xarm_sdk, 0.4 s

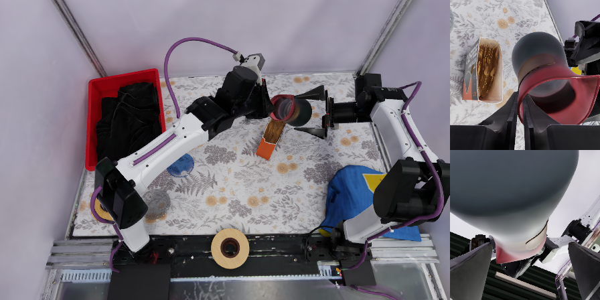R 321 -172 301, 20 92 -33, -89 4 -45, 86. L 349 -94 299, 62 -64 -46, -42 -76 50, 6. Camera -110 27 892, 48 1 -88, -1 -100 -2
right.set_servo_cartesian([321.2, -171.9, 300.9, -126.5, 56.2, -43.9])
right.set_gripper_position(838)
left.set_servo_cartesian([348.6, -94.3, 299.3, 132.5, -47.4, 9.9])
left.set_gripper_position(60)

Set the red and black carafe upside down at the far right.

right.set_servo_cartesian([335.5, -147.1, 301.3, -123.3, 51.9, -43.5])
right.set_gripper_position(850)
left.set_servo_cartesian([348.3, -94.1, 298.8, 132.6, -47.3, 9.8])
left.set_gripper_position(0)
